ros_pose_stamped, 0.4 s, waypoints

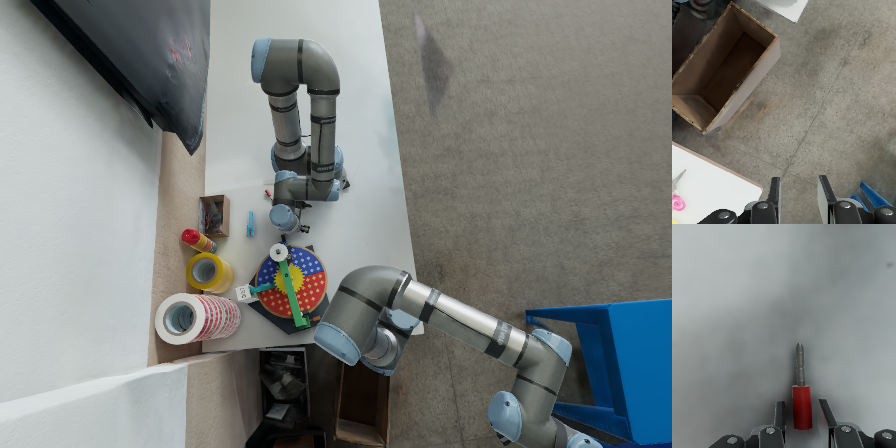R 215 -158 19, -9 -10 -99, -77 63 1, 26. L -89 640 391, 0 -1 -100, -99 -17 0, 29. Camera 219 244 1429, -11 -24 -96, -91 42 0
right_pose: {position: {x: 0.2146, y: -0.1582, z: 0.0192}, orientation: {x: 0.428, y: -0.901, z: 0.024, w: 0.062}}
right_gripper: {position: 0.0262}
left_pose: {position: {x: -0.0890, y: 0.6403, z: 0.3907}, orientation: {x: 0.764, y: -0.646, z: 0.004, w: 0.005}}
left_gripper: {position: 0.0291}

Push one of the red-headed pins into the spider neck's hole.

right_pose: {position: {x: 0.2145, y: -0.1577, z: 0.0186}, orientation: {x: 0.428, y: -0.901, z: 0.028, w: 0.065}}
right_gripper: {position: 0.0002}
left_pose: {position: {x: -0.0891, y: 0.6403, z: 0.3906}, orientation: {x: 0.764, y: -0.645, z: 0.005, w: 0.005}}
